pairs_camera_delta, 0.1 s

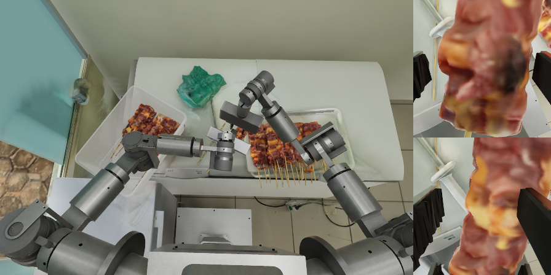R 136 -36 1155, 0 33 94, 89 43 -15, 47. L 103 26 1140, 13 10 99, 89 43 -16, 69. Camera 1310, 0 -32 -95

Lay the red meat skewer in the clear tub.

R: position x=+0 y=-1 z=-4 rotation rx=+0.0 ry=-0.2 rz=+0.0 grip=-7 | L: position x=-1 y=+1 z=+4 rotation rx=+0.6 ry=-0.3 rz=+0.1 grip=-6
